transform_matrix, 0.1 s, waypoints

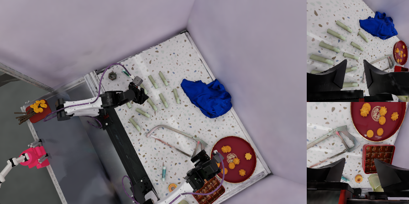R 379 -309 194, 55 -8 -83, 12 -98 17, 89. L 302 221 208, 82 2 -58, 33 -84 44, 50. Camera 219 -13 1434, 9 13 -99, 84 -54 0
right matrix: 0.828 0.116 0.549 0.379 0.192 -0.978 -0.082 -0.309 0.527 0.173 -0.832 0.194; gripper: 0.089
left matrix: 0.476 0.329 0.816 0.302 0.547 -0.837 0.018 0.221 0.689 0.437 -0.578 0.208; gripper: 0.050

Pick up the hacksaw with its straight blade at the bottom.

right matrix: 0.863 0.406 0.301 0.397 0.431 -0.902 -0.017 -0.284 0.265 0.145 -0.953 0.147
left matrix: 0.462 0.623 0.631 0.273 0.723 -0.677 0.140 0.204 0.514 0.392 -0.763 0.186
